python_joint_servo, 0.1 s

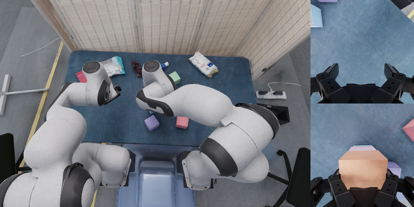R joints 19 -5 19 -143 3 138 44, 360 34 186, -1 0 -100, -80 -61 1, 66. L joints -4 -33 8 -164 6 131 97, 329 270 221, 0 0 -100, -61 79 0, 85. Camera -39 12 1123, 36 0 -93, 3 -100 0
right.servo_j([0.337, -0.087, 0.326, -2.503, 0.047, 2.414, 0.766])
right.gripper.move(0.066)
left.servo_j([-0.073, -0.584, 0.145, -2.858, 0.105, 2.279, 1.688])
left.gripper.move(0.085)

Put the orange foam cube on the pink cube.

right.servo_j([0.338, -0.077, 0.327, -2.508, 0.041, 2.435, 0.772])
right.gripper.move(0.085)
